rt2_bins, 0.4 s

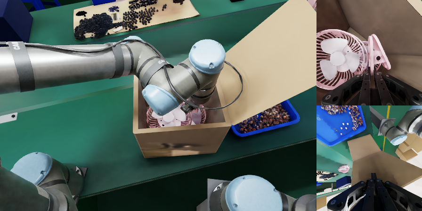R 374 -409 419, -35 75 -56, -91 -13 39, 1. L 295 -159 157, 22 1 -98, 73 -66 16, 10. Camera -80 -115 761, 51 12 -85, 13 -99 -7

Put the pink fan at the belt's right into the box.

0 128 128 128 128 128 128 254 127 128 127 129 128 128 194
